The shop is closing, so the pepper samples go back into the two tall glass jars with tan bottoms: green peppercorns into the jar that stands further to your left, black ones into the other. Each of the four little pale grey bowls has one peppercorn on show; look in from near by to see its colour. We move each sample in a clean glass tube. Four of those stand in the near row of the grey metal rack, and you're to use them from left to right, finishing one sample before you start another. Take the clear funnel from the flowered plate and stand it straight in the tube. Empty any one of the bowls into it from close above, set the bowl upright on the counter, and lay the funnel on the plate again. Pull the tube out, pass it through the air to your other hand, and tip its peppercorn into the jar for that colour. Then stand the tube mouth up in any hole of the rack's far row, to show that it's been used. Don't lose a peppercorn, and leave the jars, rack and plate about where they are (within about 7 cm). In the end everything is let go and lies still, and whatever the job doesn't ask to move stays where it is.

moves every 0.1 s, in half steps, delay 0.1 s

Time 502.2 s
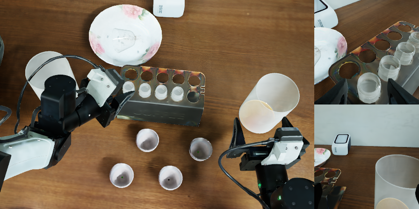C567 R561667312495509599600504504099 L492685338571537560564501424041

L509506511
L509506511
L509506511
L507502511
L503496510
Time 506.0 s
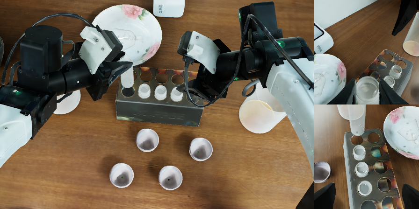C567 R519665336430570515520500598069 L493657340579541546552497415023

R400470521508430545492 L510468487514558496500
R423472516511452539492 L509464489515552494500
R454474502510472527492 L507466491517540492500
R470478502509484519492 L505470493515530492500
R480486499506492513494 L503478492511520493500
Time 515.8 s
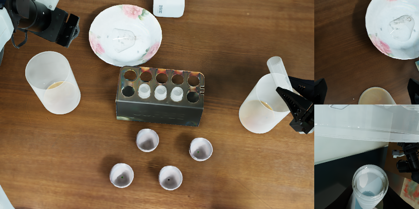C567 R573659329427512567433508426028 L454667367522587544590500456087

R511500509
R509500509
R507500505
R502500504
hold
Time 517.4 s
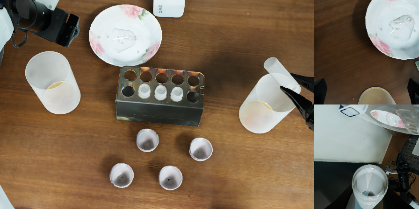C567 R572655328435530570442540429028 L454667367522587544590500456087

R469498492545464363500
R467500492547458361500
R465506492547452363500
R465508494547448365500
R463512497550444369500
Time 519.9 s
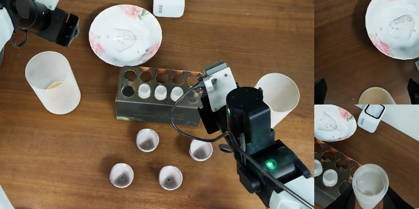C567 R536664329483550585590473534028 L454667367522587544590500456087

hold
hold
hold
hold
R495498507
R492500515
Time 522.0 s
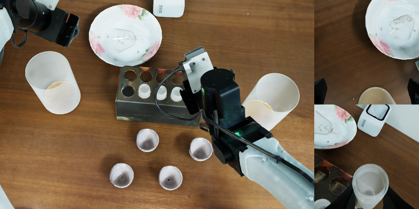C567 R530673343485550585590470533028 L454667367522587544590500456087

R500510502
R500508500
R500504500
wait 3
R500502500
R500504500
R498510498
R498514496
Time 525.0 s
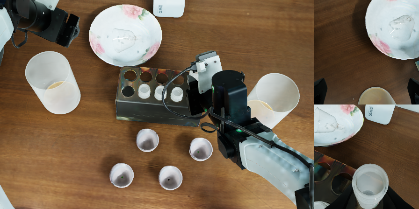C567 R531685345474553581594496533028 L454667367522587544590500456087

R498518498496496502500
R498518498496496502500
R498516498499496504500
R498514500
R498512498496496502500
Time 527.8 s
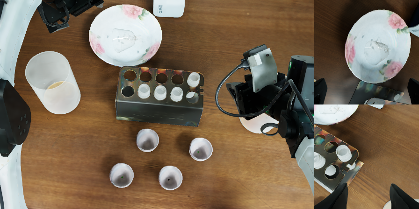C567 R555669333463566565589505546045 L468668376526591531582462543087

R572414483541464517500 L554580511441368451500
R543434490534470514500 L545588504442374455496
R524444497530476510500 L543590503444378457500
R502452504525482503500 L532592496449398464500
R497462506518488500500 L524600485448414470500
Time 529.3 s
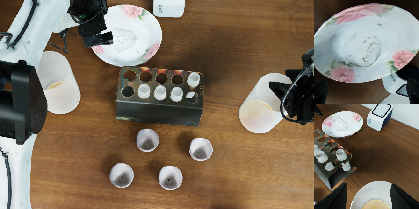C567 R570657330446549568580505560046 L479686378534591523481483597084

L502510498
L502498500
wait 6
L500508500
L502518500498500500500
L506536501
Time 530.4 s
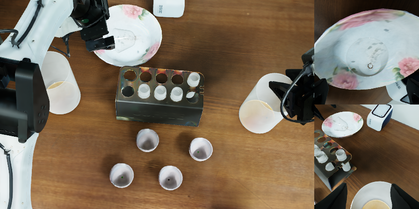C567 R570657330446549568580505560046 L479689377533592521480485597084

L511548507
L515570508
L517584506494502503500
L517574506494502503500
L513558506
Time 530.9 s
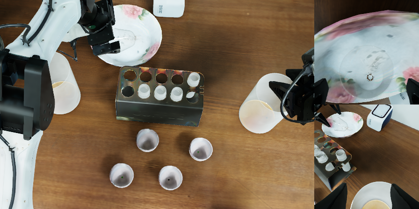C567 R570657330446549568580505560046 L483699380534592521481485597084

L507534507
L504514512
L500500514504498501495
L500494516506498499495
L500492514506498499500
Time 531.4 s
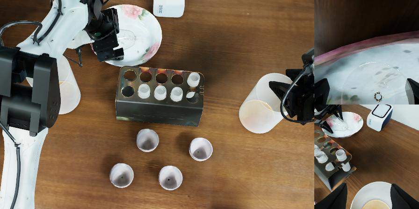C567 R570657330446549568580505560046 L484706379534592518482488598081

L499494510
L499494508
L499494506
L499494506
L499494506
L499494506
L499494506
L499494506
L499496504
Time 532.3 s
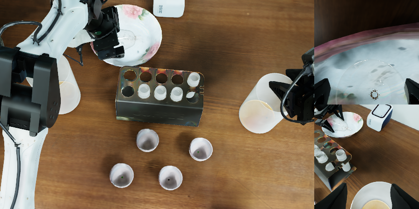C567 R570657330446549568580505560046 L485705380534592519481486597080

L498498502
L498500502
hold
hold
hold
hold
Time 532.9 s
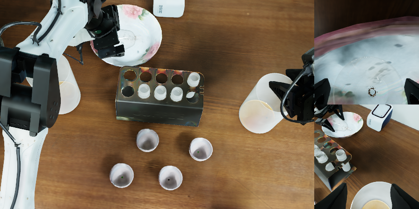C567 R570657330446549568580505560046 L485705381534592520481486597080

L498502498500500500495
L498502498500500500495
L498502498500500500492
L498502498498500502492
L498502498498500502492
L500502498500500500492
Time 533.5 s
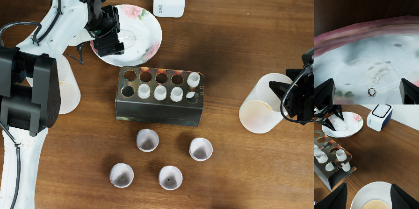C567 R570657330446549568580505560046 L485704381534592520481485597068

L500502500500500500494
L500504498498500500495
L500502498498500500495
L500502498500500500495
L501482508506502499506
L504464516510506501500
L505444509519518504500
L507426505527532509500
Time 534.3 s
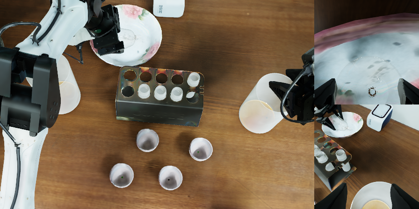C567 R570657330446549568580505560046 L485703381534592521482485597065

L512410480541558517500
L517384461553580521500
L525364442566598528500
L526362432575610533500
L526378418578616540500
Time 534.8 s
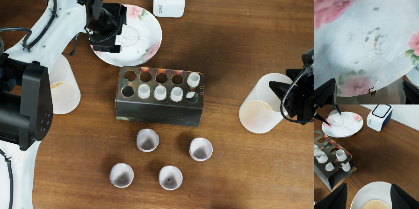C567 R570657330446549568580505560046 L488691376535589530521462590065

L525396410579618546500
L524406408579618552500
L525408410584616554500
L525410414588614555500
L523414414590612557500
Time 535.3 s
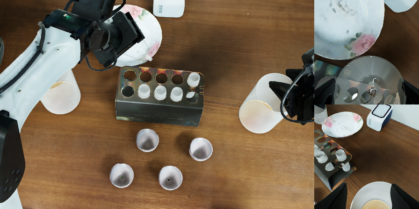C567 R570657330446549568580505560046 L495673359541580543579445527065

L521428417590608559500
L522440419593604561500
L519460425590594559500
L517476429588588557500
L509498442573570549500
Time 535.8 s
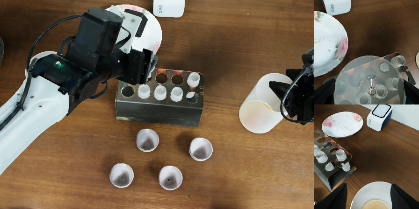C567 R570657330446549568580505560046 L501662344551566555583479448065

L504514455562554542500
L500520470542536529500
L497520478527522521500
L494506485517512510500
L496496488513508504500
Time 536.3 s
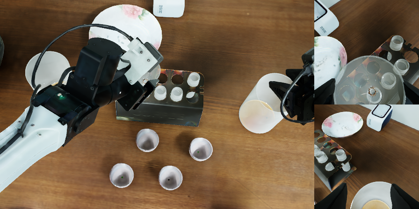C567 R570657330446549568580505560046 L503667338555561558566512426065

L496490488510506503500
L497486490508504501500
L496486488508504501500
L496486488508504499500
L499488492506504499500
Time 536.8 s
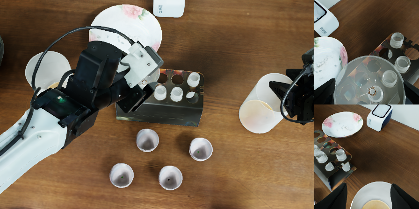C567 R570657330446549568580505560046 L502667337555560559564515425065

L499492494
hold
hold
hold
hold
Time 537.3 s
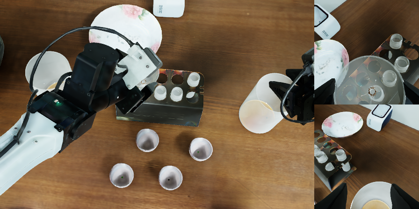C567 R570657330446549568580505560046 L502666337555559559563517424065

hold
L500502500
L500504500496500499500
L500512500494500499500
L500520500490500499500
L500530502488500500500
L501538504486500500500
L501542504486500500500
L502544504486500502500
L503540506488500502500
L503538508488498502500
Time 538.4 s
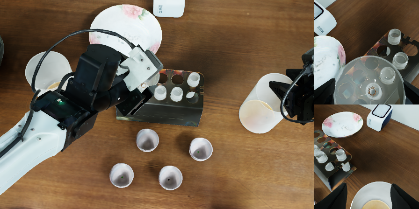C567 R570657330446549568580505560046 L502669336555561557562515423065

L503534508490498499500
L503530508490498499500
L505530507492498499500
L503528508490498499500
L501526506492498499500
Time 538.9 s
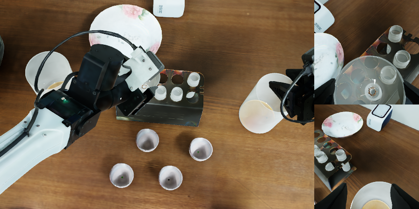C567 R570657330446549568580505560046 L503672337554563556562515423065

L501522504492498499500
L501520504492498499500
L501522504492498499500
L501522504492498499500
L500516502494500499500
L500506502
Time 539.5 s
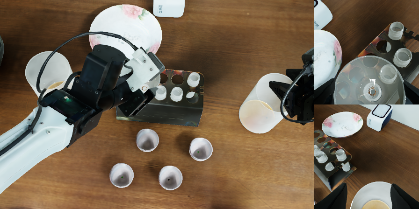C567 R570657330446549568580505560046 L503674337554564555562513423065

hold
hold
hold
hold
hold
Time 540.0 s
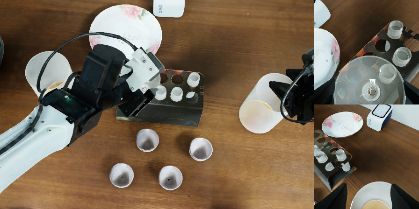C567 R570657330446549568580505560046 L503675337554564554562512423065

hold
L500498502500500500525
L500498502500500500525
L500498502500500500514
hold
hold
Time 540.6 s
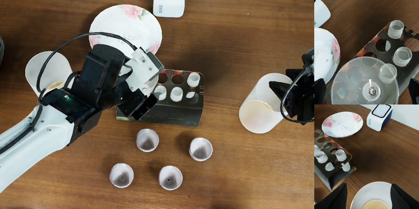C567 R570657330446549568580505560046 L503675337554565554562512423089

hold
L502480504502500498500
L501462506506500497500
L491444491503496496500
L481426478505494495500
L465420448505488493500
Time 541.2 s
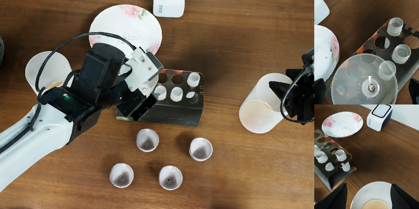C567 R570657330446549568580505560046 L502675336553567552563510423089

L454418427507484491500
L444458392501482494500
L438508365494480497500
L441552354490484499500
L441568358492486499500
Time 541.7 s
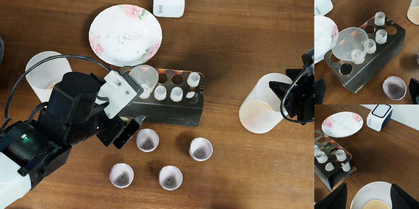C567 R570657330446549568580505560046 L492665315553565555568506427089

L447584370492490499500
L452592381494492499500
L466596410496492499500
L475594431496492499500
L483576462498490498500
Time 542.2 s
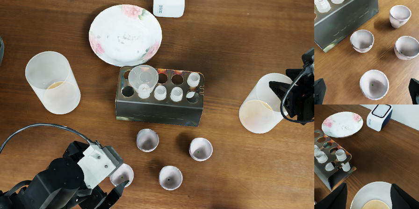C567 R570657330446549568580505560046 L485681288557566550566501425089

L488558481500490500500
L490532499502490500500
L490518503502492502500
L491510505504494501500
L490510503504496501500
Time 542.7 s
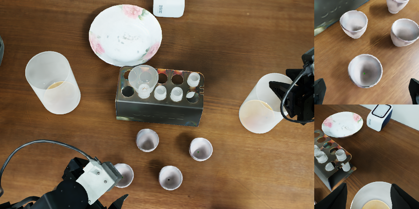C567 R570657330446549568580505560046 L485689283556566549567498426089

L492510503
L492510503
L494508503
L496504501
hold
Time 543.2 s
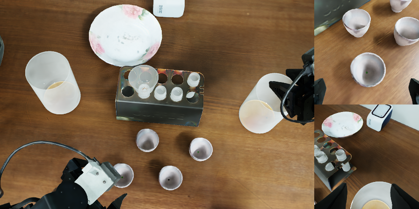C567 R570657330446549568580505560046 L484690284555566551568500427089

hold
hold
hold
L502508502
L504514503
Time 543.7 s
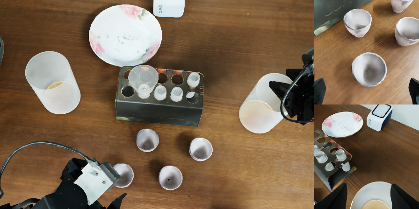C567 R570657330446549568580505560046 L484690284555566552569500427089

L511534507
L513552510
L514570512495502509500
L516574512495502509500
L511568511495502509500
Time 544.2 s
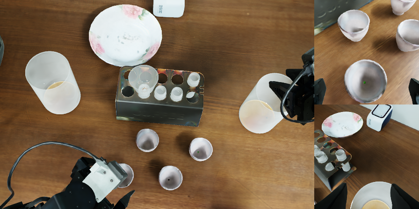C567 R570657330446549568580505560046 L489696287557562553569499428089

L505560507495504511500
L499540504497504508500
L498526502497504506500
L498514500499504504479
L500506500498504502479
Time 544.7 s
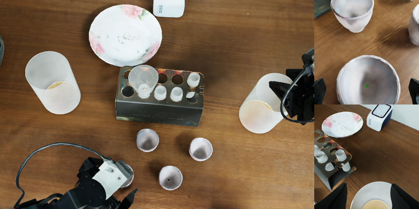C567 R570657330446549568580505560046 L489705289554566553570500429084

L500506498498506502490
L500504498498506502500
L500506498498506502500
L502504498
L502504498
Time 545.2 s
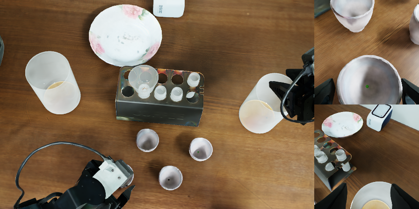C567 R570657330446549568580505560046 L489706289554566552569500428070

hold
hold
hold
hold
L500498500500498500495
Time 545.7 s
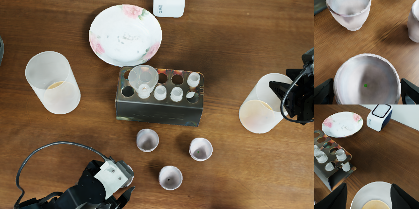C567 R570657330446549568580505560046 L489706288555567551568500427070

L500498500500498500495
L500498500500498500492
L500498500500498500492
L500498500500500500492
L500498502500498500492
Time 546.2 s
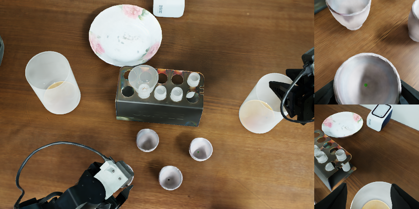C567 R570657330446549568580505560046 L489706288554567551568500427058

L502496502502498498493
L502496502502498498494
L500496502500498500495
L500496502500498500495
L511474511503498496506
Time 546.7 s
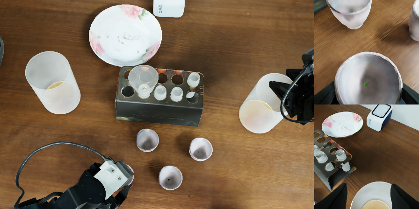C567 R570657330446549568580505560046 L489706288554567551568500427055

L522452517507498493500
L520424528512496498500
L518402534516494502500
L513380553526486515500
L506368566534482528500
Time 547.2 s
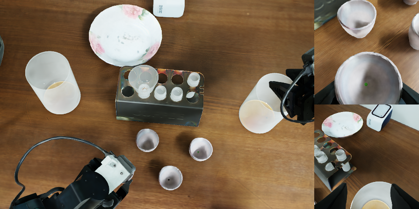C567 R570657330446549568580505560046 L489699290549569553570505429055

L504358590542474541500
L498360607547468552500
L496366622552460562500
L492376628553456570500
L493380636556454571500
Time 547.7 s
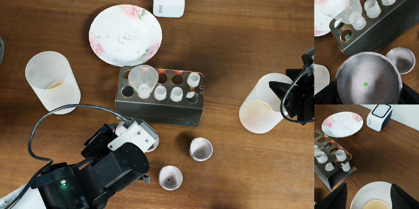C567 R570657330446549568580505560046 L491675308516566573573542446055

L496382642556452573500
L493404634548454578500
L488424629541456579500
L490452596523476584500
L493470569505492586500
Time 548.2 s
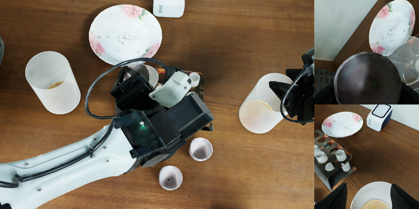C567 R570657330446549568580505560046 L495660333471540587553582479055

L497484539484512595500
L501492524471522603500
L506498515461528608500
L510500513458532610500
L516500512456534611500
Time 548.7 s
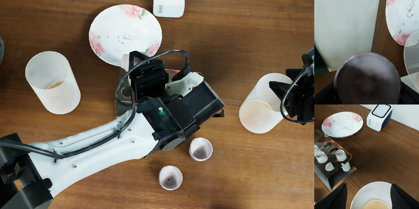C567 R570657330446549568580505560046 L496660339461530587498594466055

L517498510456534611500
L517500508454534613500
L519498506456534613500
L519494504456536611500
L518494502456536611500
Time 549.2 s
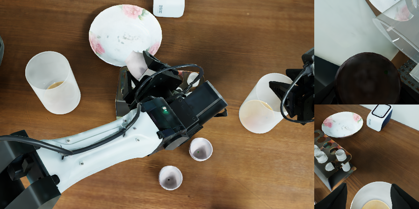C567 R570657330446549568580505560046 L498661340461530587437560451055

L516494502462530596500
L515494504468526583500
L511496505477518559500
L509496505485512542500
L509496505493506525500
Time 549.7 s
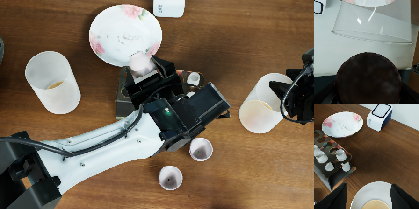C567 R570657330446549568580505560046 L499661339462529588411512457055

L509496505496504517500
L509496505499502510500
L509496505501500508500
L506498503
hold
